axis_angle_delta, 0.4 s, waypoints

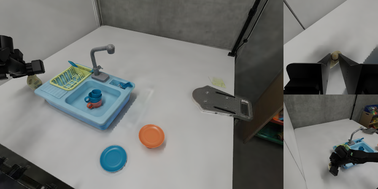R 532 395 111, 49 44 -75, 67 -74 0, 15. Camera 206 -359 576, 65 28 -71, 40 -91 1

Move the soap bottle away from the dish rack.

position: 0.0 0.2 -0.4; rotation: 0.28 -0.95 -0.16 0.4; gripper: 0.8
